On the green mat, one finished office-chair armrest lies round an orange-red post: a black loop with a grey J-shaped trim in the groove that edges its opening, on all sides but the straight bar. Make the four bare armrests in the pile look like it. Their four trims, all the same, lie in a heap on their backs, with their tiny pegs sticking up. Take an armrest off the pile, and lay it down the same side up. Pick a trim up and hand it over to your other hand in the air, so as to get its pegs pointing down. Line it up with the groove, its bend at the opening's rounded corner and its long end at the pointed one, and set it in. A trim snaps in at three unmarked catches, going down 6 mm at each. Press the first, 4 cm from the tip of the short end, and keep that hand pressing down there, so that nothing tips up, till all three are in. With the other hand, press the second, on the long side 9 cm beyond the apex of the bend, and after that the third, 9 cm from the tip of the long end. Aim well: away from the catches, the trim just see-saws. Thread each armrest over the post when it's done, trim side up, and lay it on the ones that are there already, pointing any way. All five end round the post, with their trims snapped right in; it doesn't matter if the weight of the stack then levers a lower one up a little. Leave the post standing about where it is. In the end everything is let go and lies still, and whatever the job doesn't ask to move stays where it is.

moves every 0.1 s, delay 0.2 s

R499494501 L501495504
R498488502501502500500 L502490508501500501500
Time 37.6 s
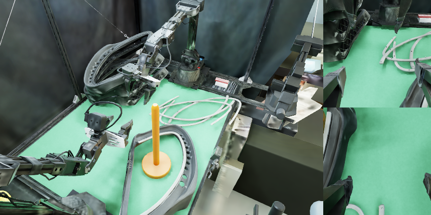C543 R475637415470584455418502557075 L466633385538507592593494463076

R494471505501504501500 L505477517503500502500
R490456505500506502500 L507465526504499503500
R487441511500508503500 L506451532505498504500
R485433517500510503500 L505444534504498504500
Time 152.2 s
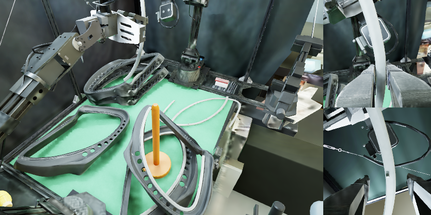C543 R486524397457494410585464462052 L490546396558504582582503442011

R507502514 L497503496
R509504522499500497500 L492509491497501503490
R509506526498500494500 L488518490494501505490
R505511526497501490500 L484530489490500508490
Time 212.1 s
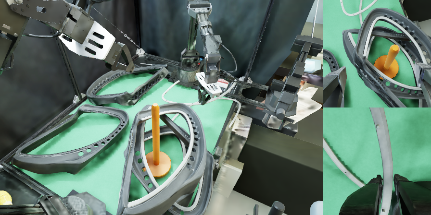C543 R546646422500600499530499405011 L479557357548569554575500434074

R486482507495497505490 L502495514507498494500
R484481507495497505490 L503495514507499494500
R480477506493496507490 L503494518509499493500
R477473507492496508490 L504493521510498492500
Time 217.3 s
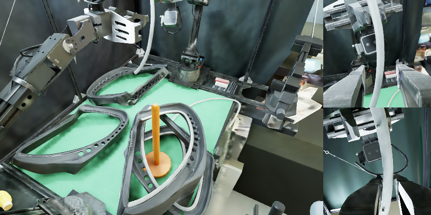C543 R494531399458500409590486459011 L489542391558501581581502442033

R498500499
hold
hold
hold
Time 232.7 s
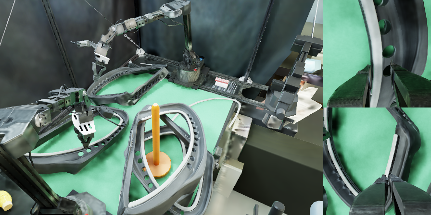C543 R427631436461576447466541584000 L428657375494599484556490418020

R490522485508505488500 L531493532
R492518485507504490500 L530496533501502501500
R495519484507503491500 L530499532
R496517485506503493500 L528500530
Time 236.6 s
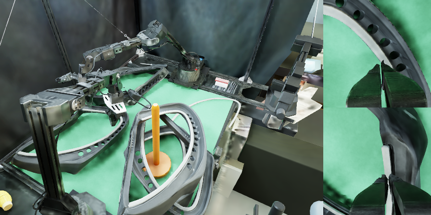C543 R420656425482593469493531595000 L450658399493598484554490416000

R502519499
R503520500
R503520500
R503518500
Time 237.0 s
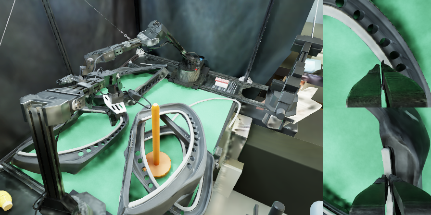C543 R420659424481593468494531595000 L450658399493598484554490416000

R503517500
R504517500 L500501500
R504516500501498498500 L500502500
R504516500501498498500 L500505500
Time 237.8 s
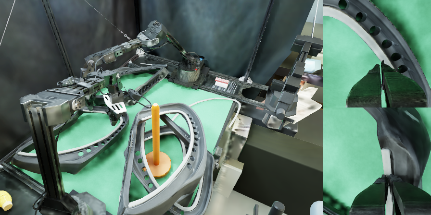C543 R420661424481593468493531595000 L451659400493599486554492416000

R503510500 L501521495
R502508500 L500521494
R503509500 L500520494
R503509501 L499520494497499501500
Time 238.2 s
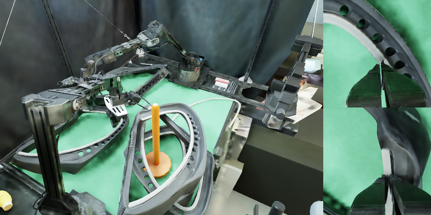C543 R420661424481593468493531595000 L451663400493599487554492416000

R503508500 L499518495
R503508500 L499515495
R503507500 L500513494
R503507500 L499511493497500501500
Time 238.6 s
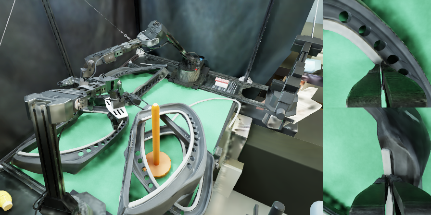C543 R420661424481593468493532595000 L451666401493599487554492416000

R502507500 L499510494
R502508501 L499510494
R502508501 L500509494
R502506500 L499509493497500501500
R502507501 L499506495
R503508500 L499498495
R502508501 L499491494
R502507501 L499481493
R502506500 L498471494
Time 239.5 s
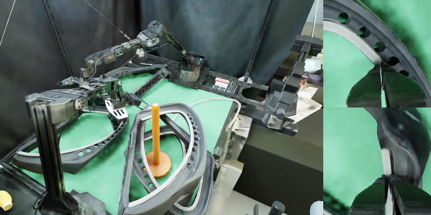C543 R420661424481593468493532595000 L451666400493599485554491416000

R503507500 L495465487503500500500
R502508501 L491465479505500500500
R502506500 L485474471506501500500
R503508500 L480482466505501500500
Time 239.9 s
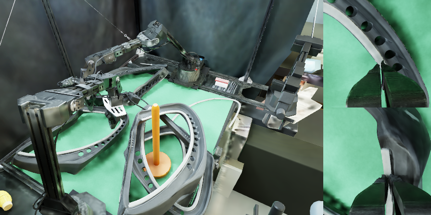C543 R420661424481593468493532595000 L449656393492599486554492416000

R502508501 L480488469504501500500
R502507500 L474492472504500500500
R502507501 L469494473503500500500
R502507500 L467495475503500499500
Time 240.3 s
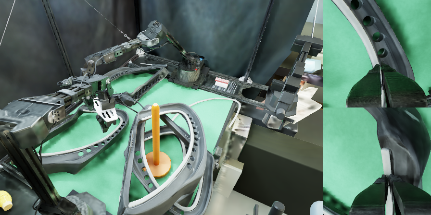C543 R420661424482593468493532595000 L442652382492599491552497415000

R502507501 L464497479503499499500
R502507501 L462498482502498498500
R502507500 L460500483501498498500
R502507501 L473500488
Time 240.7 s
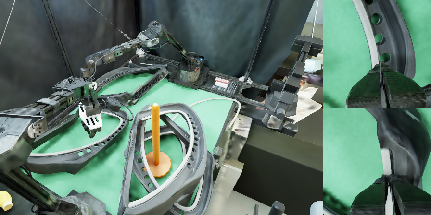C543 R420661424481593468493532595000 L431650376494600494552499414000

R502508501 L474500489501499499500
R502508501 L470500487501500498500
R502507501 L461500485501498498500
R502507501 L472501489501497499500
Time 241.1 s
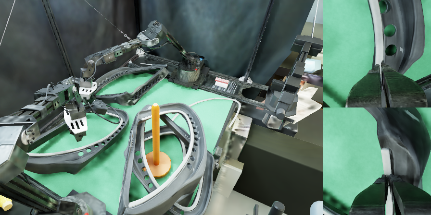C543 R420661424481593468493532595000 L421650372495600496551499414000

R503508500 L473500489501498498500
R502508501 L470500487
R502509501 L461500484501498498500
R503508500 L473501488
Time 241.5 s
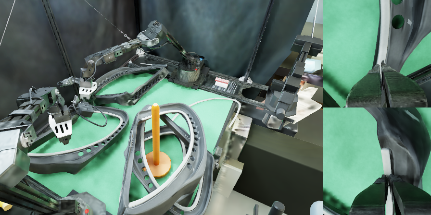C543 R420661424481593468493532595000 L410649367497600497551499414000

R502508501 L474502488501498498500
R503508500 L472502488
R502507500 L473503488500498498500
R502507501 L479504491
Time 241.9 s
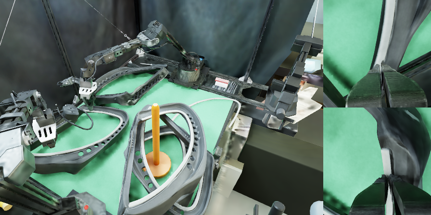C543 R420661424481593468493532595000 L400649363498600499552500414000

R503508500 L482505493500499498500
R502508501 L487506496
R502507500 L492507499
R502506501 L498509501
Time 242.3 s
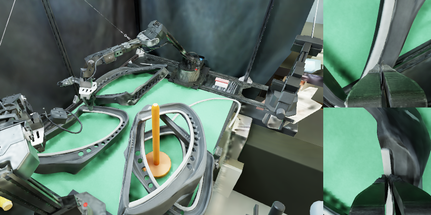C543 R420661424481593468493532595000 L393650360500600500553500415000

R502508501 L499511500
R502507501 L500513499
R502507500 L501514498
R502506500 L501514498
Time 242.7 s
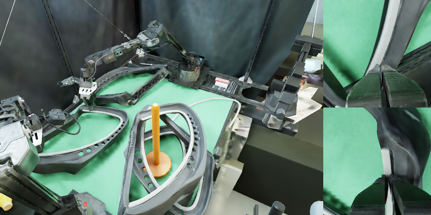C543 R420661424482593468493532595000 L393652361499600500553501415000

R502507500 L500514498
R502508501 L500512498
R502507500 L501511498
R502508501 L500511498
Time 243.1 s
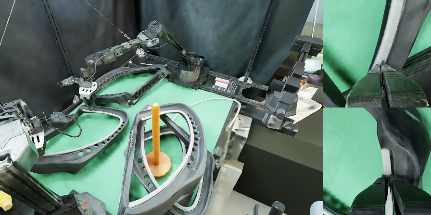C543 R420661424482593468493532595000 L393656361499600501553501415000

R502508500 L501511497
R502508501 L500508498
R502507500 L501508497
R501506501 L501507497
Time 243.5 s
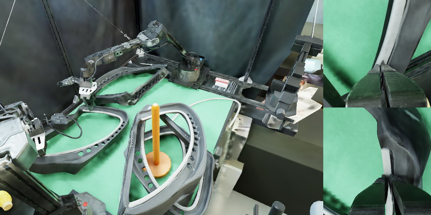C543 R420661424481593468493532595000 L392657361499600501553501415000

R501507501 L500506497
R502507501 L501506497
R502509500 L501507497
R502508500 L501506496
R502508501 L500506496
R502507501 L501507496
R502508500 L501507496
R502508500 L501507496
R502508501 L501507496
R502507500 L501506496
R502507501 L501506497
R502507500 L501506496
R502507500 L501506496
R502508500 L501506496
R503508500 L501504496
R502507500 L501500496
R502502501 L501493497
R502497501 L501486498
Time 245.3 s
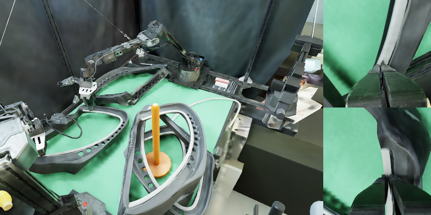C543 R420661424482593468493532595000 L393657361499600501553501415000

R502486500 L502480509500501500500
R500473501 L505478518501503501500
R504470505501501499500 L511484529501505503540
R507468510501501498500 L514489537500507503540
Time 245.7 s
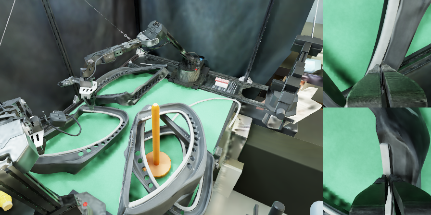C543 R422659425484594469493530595000 L394652362500600500552500414000

R506468511 L513495534500507503540
R509470517501502499540 L512497534500507503540
R513475524502503498540 L512499536499507503533
R517481530503503496540 L514499540499507503519
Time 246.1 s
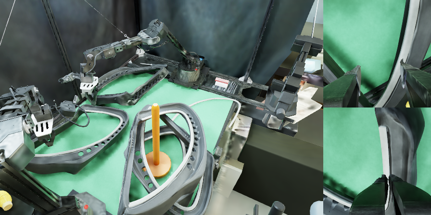C543 R426653427489595471493528596010 L398649373496600500544502410056

R510486524502503498530 L510500528500505502506
R512488527502503497516 L510500528500505502500
R518491532503503495506 L510500532500505503500
R523492536504503494500 L515499539500507504500
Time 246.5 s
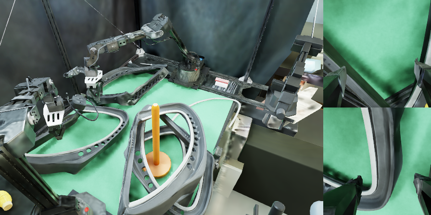C543 R432651434494597475497525597058 L402649384493600500537503407074

R514492527503503496500 L511499528500505503500
R514493527503502496500 L510499528500506503500
R519494531503502495500 L510498533500506503500
R524495537504503494500 L514498540500507503500
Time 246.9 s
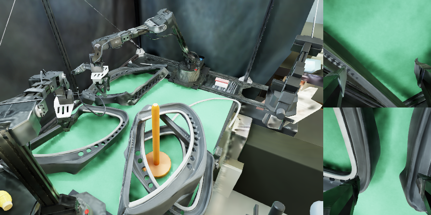C543 R439650443501598480501520598059 L407649395489599500529504404074

R514495529503503496500 L511499528500505502500
R515495527503502496500 L510499528500505503500
R520497530504502495500 L511498533501506503500
R524497535505502493500 L514498538501507503500
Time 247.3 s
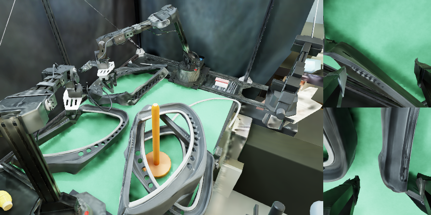C543 R446650452507598484504516599059 L410649405486599501522504402074

R515496527503502496500 L512497527501505502500
R513497524503502496500 L510498525501505503500
R513497521502502497500 L507500525500505503500
R514498521502502496500 L507501525500505503500
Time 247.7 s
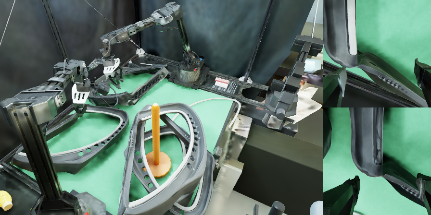C543 R453650461514598488507511599059 L415650417483598502514505401074

R511497520502501497500 L507501522500504502500
R506498515 L504498515501503501500
R504498512 L502499512
R504498510501501499500 L502500511501502501500
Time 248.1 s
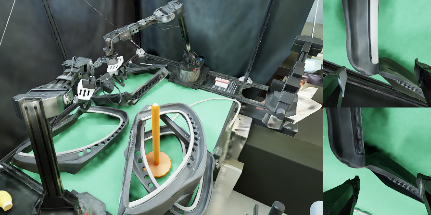C543 R457650466517598490507509599059 L417651422481598502510504401074

R503497509 L502501511
R503498510 L503501511
R503498509501501499500 L502501510501502501500
R501498508 L500501507
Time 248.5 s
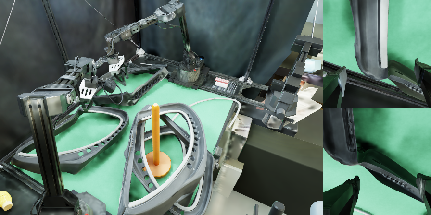C543 R458650467518598491508508599059 L418652425480598503508505400074

R500498507 L499503505
R500498506 L500501505
R500498506 L499499504
R499497505 L500497502
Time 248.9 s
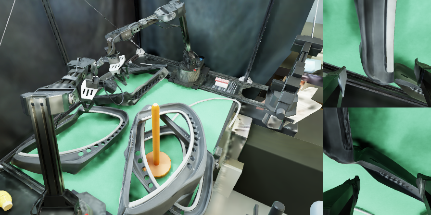C543 R459650468519598491508508599059 L418654427480598503507505400074

R499498505 L500497502
R499498504 L500497502
R499499503 L500497502
L500497502
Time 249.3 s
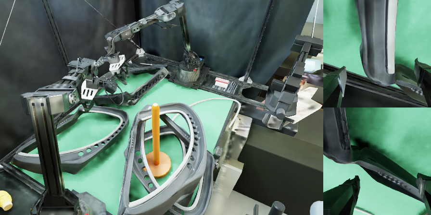C543 R458650469519598491509507599059 L418654427479598503507505400074

L500498502
hold
hold
hold
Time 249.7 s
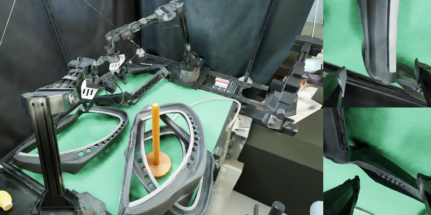C543 R458650469519598491509507599059 L418654427479598504507506400074

L499503500
L499505500
L497511500
L496519500
L494526500
L493529499
L492529498
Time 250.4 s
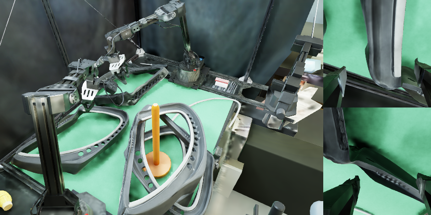C543 R458650469519598491509507599059 L418659429479598505505507400074

L490527497
L491523496
L492519496
L494513496
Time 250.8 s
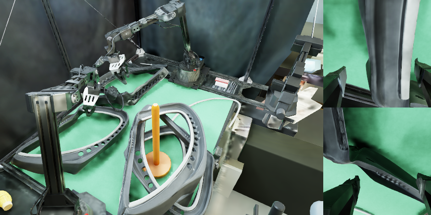C543 R458650469519598491509507599059 L416666430479598505505507400074

L495510496
L495508495498499500460
L495506495498499500460
L495504495499498500460
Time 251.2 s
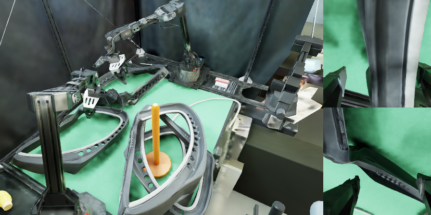C543 R458650469519598491509507599059 L416668430479598505504506400062

L496503497500499500460
L496503497500499500460
L496503497499499500460
L496502497
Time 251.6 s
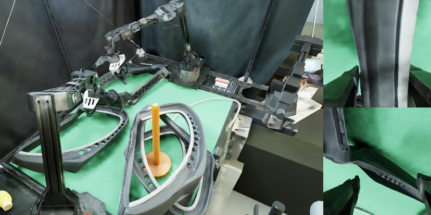C543 R458650469519598491509507599059 L416668429479598505505506400046

L496502497
L496498497
L496494497
L495482498
L494473498
L497459499501501500490
L500449499503503500490
L500451500504503500490
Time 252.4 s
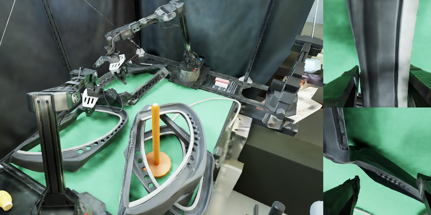C543 R458650469519598491509507599059 L415665428480598502505503400046

L504452498505504500490
L508451495505505500490
L510446493505506500490
L509460495503504500490
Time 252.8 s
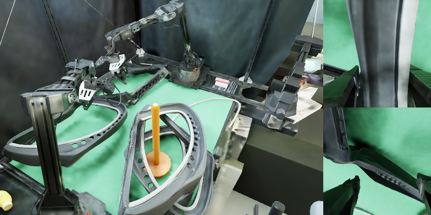C543 R458650469519598491509507599059 L416650427481598506500506400046

L511461495503504500490
L512457493504505499490
L515449491505507499490
L511458493505506500490
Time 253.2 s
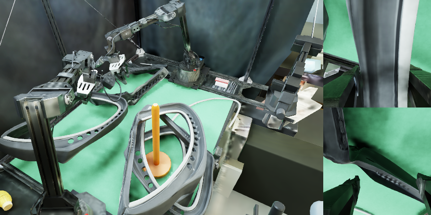C543 R458650469519598491509507599059 L420640424482598508495507400046

L511459492504506500490
L513456491504506500490
L515451489504507499490
L513461492504506500490
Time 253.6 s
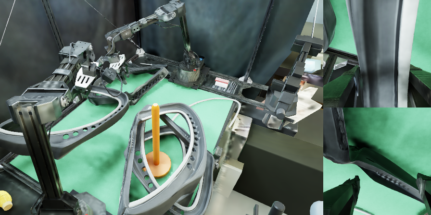C543 R458650469519598491509507599059 L423631422483598511489509401046

R500500498 L512461491504506499490
R498500496 L514458489504507499490
R498500494 L515453487505507499490
R497500495 L512462489504506500490
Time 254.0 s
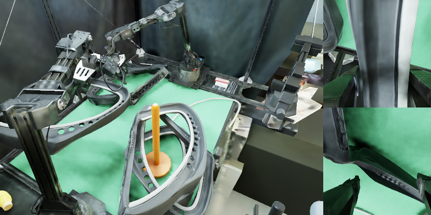C543 R458650469519598491509507599059 L428620419485598515482512402046

R495501489 L513462488504507500490
R492503484 L513460486504508499490
R491504479 L516455484505509499490
R494503482 L511464487504506499490
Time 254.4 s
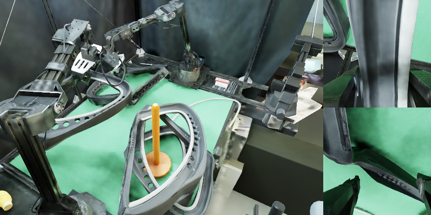C543 R456649468518598491509507599059 L432609416487597519474515405046

R493504479 L512465486504507499490
R491505476 L514463484504509499490
R489506472 L517458481504511499490
R492505477 L513467485504508499490
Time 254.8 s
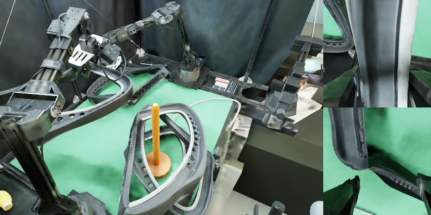C543 R454650462518598491509507599059 L437598412490597523466518408046

R494507481 L514470484504509499490
R494510482 L517469482504511499490
R493511482 L520465478504513499490
R496515485 L524467476505515499490
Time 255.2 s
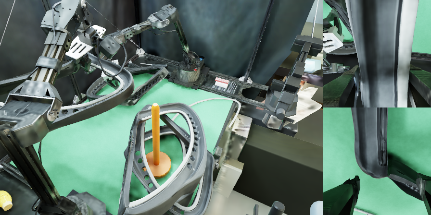C543 R451652456519598491509507599059 L442589407495596526456521413046

R498518488 L526470475505516499490
R499518491 L524475478504514499490
R501519493 L527480478504514499490
R502523494 L530483479504515499490
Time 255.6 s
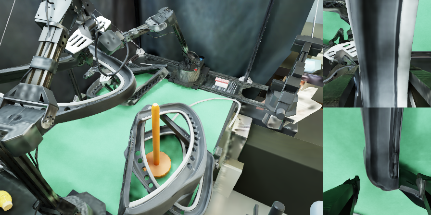C543 R449656453518598491509508599059 L451580399501595531441526423046

R503522494 L530486480503514499490
R504521495 L533491480502514500490
R504520494 L535494481502513501490
R504520495 L538495481502514502490
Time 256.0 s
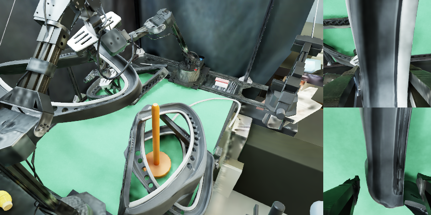C543 R448662453518598491510508599059 L461575393508594534430529435046

R504519496 L538499482501514502490
R504516495 L537500483501513503490
R505515496 L537501483501513503490
R506512496 L526500488501509502490
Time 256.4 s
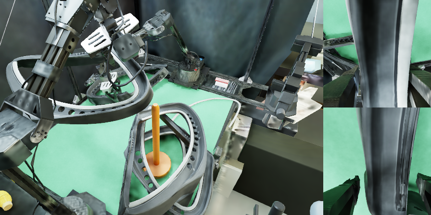C543 R448667453518598491510508599059 L475574387512593534419529448046

R505510496 L526502490501509502490
R505510496 L529503489502510503490
R504510496 L535504485502513504490
R504509496 L539506482502516504490
